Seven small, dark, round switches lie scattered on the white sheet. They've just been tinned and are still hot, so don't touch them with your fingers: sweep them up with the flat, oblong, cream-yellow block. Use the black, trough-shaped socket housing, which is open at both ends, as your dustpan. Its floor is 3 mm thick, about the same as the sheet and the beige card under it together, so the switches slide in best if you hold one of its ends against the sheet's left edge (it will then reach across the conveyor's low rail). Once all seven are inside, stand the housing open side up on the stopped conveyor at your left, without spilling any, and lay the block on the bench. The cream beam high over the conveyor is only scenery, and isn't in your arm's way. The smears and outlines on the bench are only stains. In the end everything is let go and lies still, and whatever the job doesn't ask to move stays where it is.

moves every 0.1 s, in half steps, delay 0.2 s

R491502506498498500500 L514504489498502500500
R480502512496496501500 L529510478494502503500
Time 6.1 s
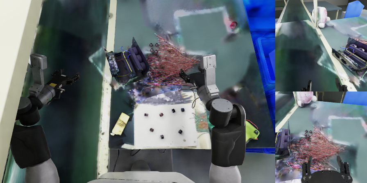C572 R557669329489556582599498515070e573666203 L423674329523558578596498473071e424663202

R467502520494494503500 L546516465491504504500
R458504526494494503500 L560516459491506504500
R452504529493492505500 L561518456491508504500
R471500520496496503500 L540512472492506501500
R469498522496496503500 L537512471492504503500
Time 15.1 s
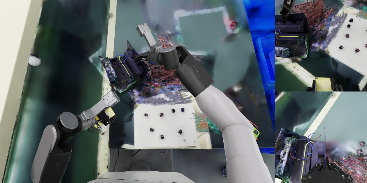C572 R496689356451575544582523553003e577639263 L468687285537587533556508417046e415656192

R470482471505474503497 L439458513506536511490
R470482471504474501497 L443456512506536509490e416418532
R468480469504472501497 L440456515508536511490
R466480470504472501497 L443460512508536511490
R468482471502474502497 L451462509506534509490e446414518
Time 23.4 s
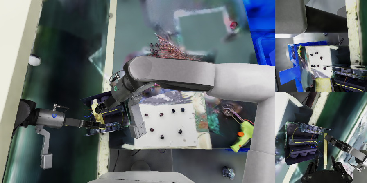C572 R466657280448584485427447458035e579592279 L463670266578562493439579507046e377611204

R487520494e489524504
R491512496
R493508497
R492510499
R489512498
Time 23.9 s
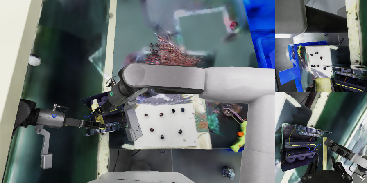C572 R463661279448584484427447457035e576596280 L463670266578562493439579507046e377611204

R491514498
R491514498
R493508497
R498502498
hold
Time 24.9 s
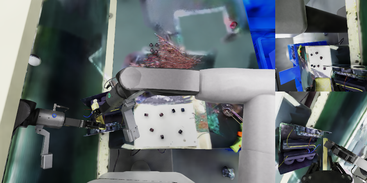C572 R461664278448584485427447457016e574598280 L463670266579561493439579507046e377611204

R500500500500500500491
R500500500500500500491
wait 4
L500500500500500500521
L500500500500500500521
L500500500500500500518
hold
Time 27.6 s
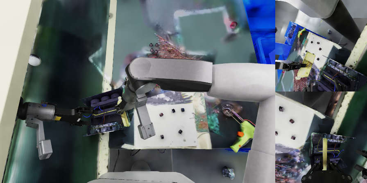C572 R486668282475596486410472466010e579589278 L455667276577564500444567452065e375597208

R566522514498508478491e497454494 L495510527472474505500
R565522521500508478491 L497510527474474505500
R564528519500508478491 L498510525474474505500
R562532517498508480491 L496512525472474505500
R562534515498508480491e486470499 L497512527474474503500
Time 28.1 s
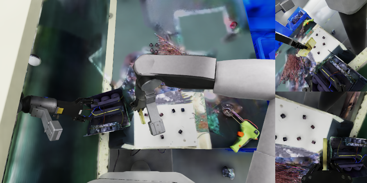C572 R503674285494599486404490472010e579582277 L454669283575567503458550424065e375595213

R561538513498508480491e479466498 L497510527474472503500
R564538519500506480491 L496512525472474505500
R560540517499506482491 L496510525474476505500
R536528510500504488491e482488501 L499506514486486503500
R536530508500504488491e478488502 L499506514484484503500e504484520
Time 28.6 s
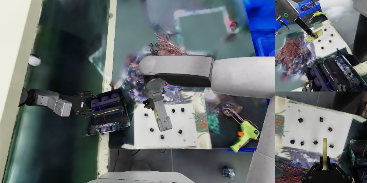C572 R519683289510598484403507478010e577578277 L453672290572570505479528406065e376593219

R550534515501504484491 L498508523476476502500e505480530
R537526512500504490491 L496502521487486504500
R532526506498504490491 L497504517489486504500
R536528510498504488491 L497506517482482503500
R538530507498504488491 L497506517484484503500
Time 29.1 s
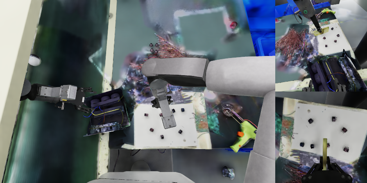C572 R529691291520596483403517482010e574579278 L453673294569572505494513401065e377591225

R529524505501504492491 L498508521480480504500
R525520506501504492491 L498508525478476502500
R517514503 L497506519486486503500
R506506501 L497504515488488502500
L499504514486486503500
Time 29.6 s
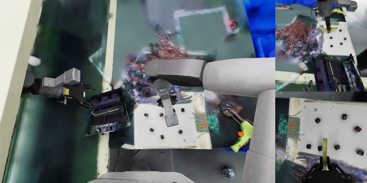C572 R537696293528594482404525485010e573582279 L452675299567574504512495401065e378589230

L499504516486486503500
L501504514488488502500
L499504514490488502500
L499504514490488502500
L498504513490490502500
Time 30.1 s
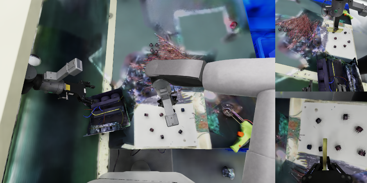C572 R537697293528594482405526485010e573583279 L452676303565576503523484404065e380587234

L499500506494494501500
hold
hold
hold
R500508502 L505506503502500500471
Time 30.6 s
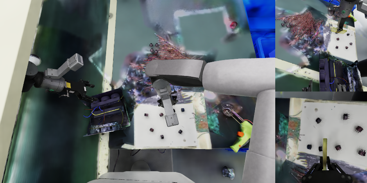C572 R537697293528594482405526485010e572583279 L452677304564577502529479407065e381587237

R498514502 L507516503502502500471
R498526500 L513536502500502500481
R496532501 L513546504
R498526500 L510536498498502500500
R500518500 L508530499
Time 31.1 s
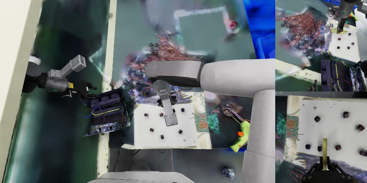C572 R537700294528594482404526485010e572585280 L454681306564576504529480406037e382587239

R500514500 L508528501
R500512498 L508526501
R498508498 L508520501e512498520
R498506500e506514501 L506516501e511496518
R498506500e506514501 L502516498
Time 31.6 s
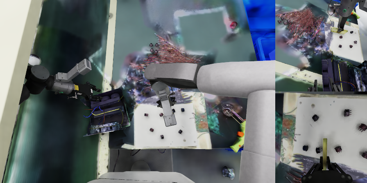C572 R537704294528594482405526485010e571588280 L456688306564576503528479406037e384589244

R498506500 L502514500
R498508500 L504516497
R498508500 L506516497
R500508500 L504510497
R500508500 L500504498
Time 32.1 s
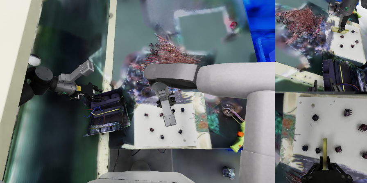C572 R537705294529594482405526484010e571590281 L457691306564577503528480406037e386589247

R498506500
R498506500
R500506500
R500506500
R498506500
R498506500
R500506500
R500506500
R498506500
R498506500
R500506500
R500506500 L500500500500502500463
R498506500 L500500500500502500463
R498506500 L500500502500500500477
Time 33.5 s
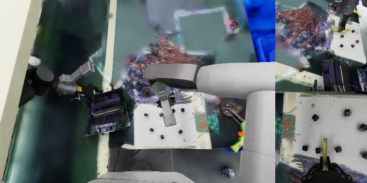C572 R537705294529594482405526484010e571590281 L457692306564577502528479406030e386589248

R500506500 L502500500
R500506500
R498506500
R498506500
R500504500 L501496504500500502498
R500502500 L501492506499498504498
R498498500 L504488511499498506498
R498496500 L507484517501498508498
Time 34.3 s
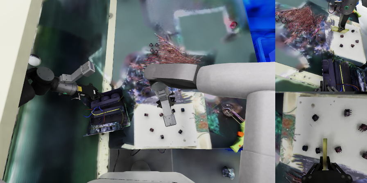C572 R537705294529594482405526484010e571590281 L457692306564577502528479406003e386589248

L511490518
L513498518
L508500511
L505500507
L507498505
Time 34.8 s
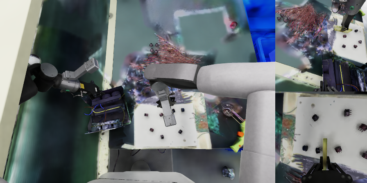C572 R537705294529594482405526485010e571590280 L459691308560580502530480407003e388588250

L511498504
L515498503
L516498501
L516498499
L516500499
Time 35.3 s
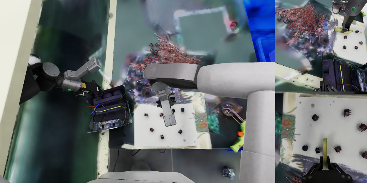C572 R537705294528594482405526485010e571590280 L461691309560580503530480407003e388588251

L510500498
L506500499
L504500497
L504500497
hold
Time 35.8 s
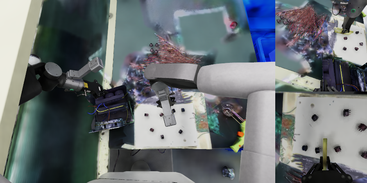C572 R537705294528594482405526485010e571590280 L463691309560580503530481407003e389588252

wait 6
R498504498 L500500500498500502498
R496510499 L502498500499500504498
R487508498
R481506495
R473506495
R468506494
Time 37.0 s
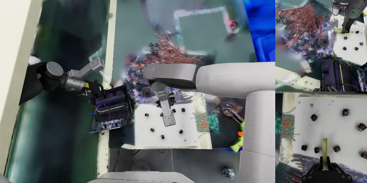C572 R536705294529594482405527485010e570590281 L463691309559581503531481407003e389588253

R479498494
R487488494
R497490496498500509491
R502496502498500511491
R500500500496500521491
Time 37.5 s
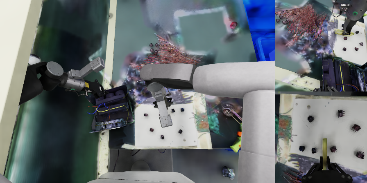C572 R533704293527594481404525485010e570590281 L463691309559581503531481407003e389588253

R498502500496500531491
R502500502496502533491
R500500498494502536491
R495502495492500536491e574536470
R493504493492500534491e566542470
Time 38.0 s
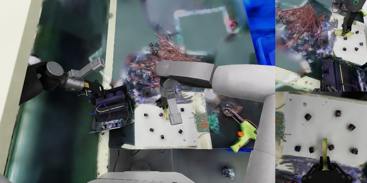C572 R532703293504598479401501483010e582590277 L463691309559581503531481407003e389588253

R476506490493500530491
R466504490494500523491 Le495508495
R447504487496500513491 Le495508495
R443504488
R457502489
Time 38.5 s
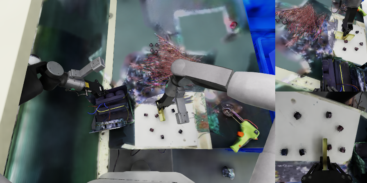C572 R526704292480594474405475483010e593597272 L463691309559581502531481407003e389588252

R464502492500506500491
R464504492500512500491
R465502488500508500491
R472502491500506498491
R480502493
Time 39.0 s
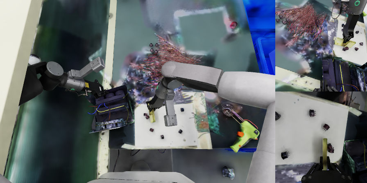C572 R515704290477594475404474489010e588598275 L463691309559581503531481407003e389588252

R483502495500504500491
R485502497500508500491
R484502493498506500491
R484502493498506500491
R485502495500506500491
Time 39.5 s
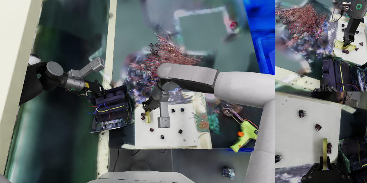C572 R510704290476594477404474495010e586598276 L463691309559581503531481407003e389589252

R487502496500504500491
R491502496
R497502496
hold
hold
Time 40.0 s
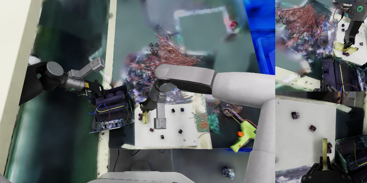C572 R508704289474594477404473499010e585599276 L463691309559581503531481407003e389589252

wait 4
R500502502 L500500498
R503502504 L499502496
R504500511
R505500517
R496500521
R485500519
R467500510
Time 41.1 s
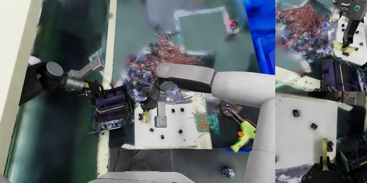C572 R508704291475594477403474499010e584599277 L463691309559581503531481407003e389589252

R454500502
R445498498
R444500496
R463500497
R479500498
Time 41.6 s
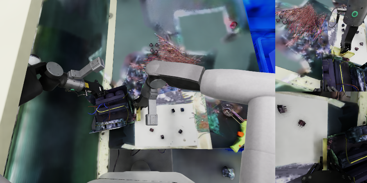C572 R498704292475594477404474499010e578600279 L463691309559581503531481407003e389589252

R513494502
R538486505
R559476510 L497500507
R565468512 L494498513
R553474513e548490483 L493498516
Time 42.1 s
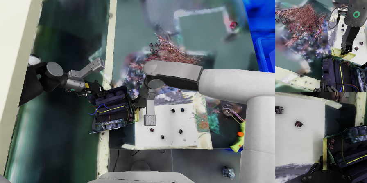C572 R499702292475594477404474498010e578600279 L463691309559581502531481407003e389589252

R557482512502496500491e545498482 L497496515
R565488509500494500491 L502496512
R573490511500494500491 L504496511
R574492515500494500491 L502496512
R574496513500494500491 L502496510
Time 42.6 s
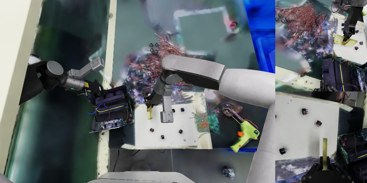C572 R515697294476594476404474494010e590597274 L463691309559581501530480407003e389589253

R576500515500494500491 L500496510
R551500511 L500494510
R551500511502496500491 L500494510
R563498509500492500491 L500496510
R576498513500494500491 L499496508
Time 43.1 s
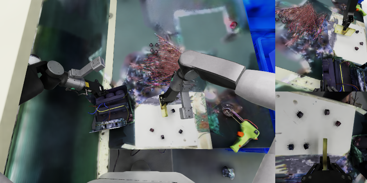C572 R531697296478594474404474488010e598596269 L463692310559581501530480407003e390589253

R551498511 L501498504
R550500507500496502491
R563500509500492502491
R576502513500494500491
R548500507
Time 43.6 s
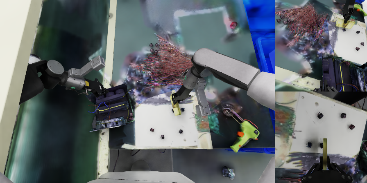C572 R546697298480594473405474480010e604596265 L463691311559581502531481407003e390589253

R548502507498496500491
R565504509500492500491e484440513
R572502513501492496491
R543514511
R515530503
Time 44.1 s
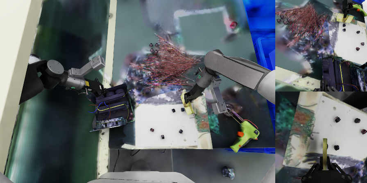C572 R561698299481594471407473475010e605592264 L463691311559581503531481407003e390589253

R493532493
R476524490
R459512487
R450504483
R440500481
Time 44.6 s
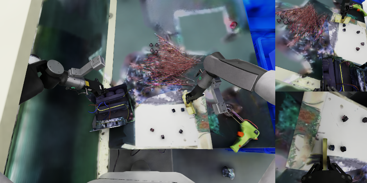C572 R561704300481594472407474475010e603592265 L463691311559581503531481407003e390589253

R436498481
R433498480500502500491
R433498480500508500491
R434498482500514498491
R432498484500516498491e491514506
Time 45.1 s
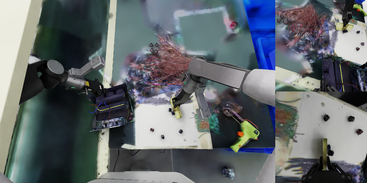C572 R544704295480594472406473477010e597591270 L463691311559581503531481407003e390589253

R433498488500516500491e497526505
R426500485499518504491
R429502489500514500491
R431500490500508500491
R456500494e487518508
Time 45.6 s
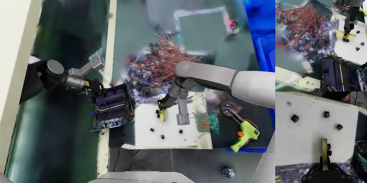C572 R527704292476594476404474493010e593592272 L463691311559581503531481407003e390589253

R467500496500502500491e491520506
R463500499
R463500499500502500491
R471500499
R482500499
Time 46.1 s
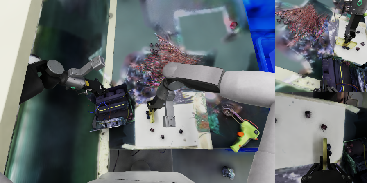C572 R515704290475594477404474497010e588595275 L463691311559581503531481407003e390589253

R484500503500502500491
R486500503
R486500501
R486500501
R486500503
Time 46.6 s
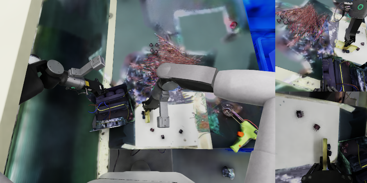C572 R510704290475594477403474498010e584595277 L463691311559581503531481407003e390589253

R486500503
R492500501
hold
hold
hold
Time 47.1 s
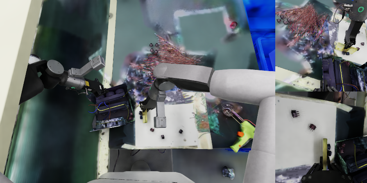C572 R508704290475594477403474497010e582596277 L463691311559581503531481407003e390589253

R503500504
R507500507
R511500514
R514500522
R502502524
R490502522
R466500512
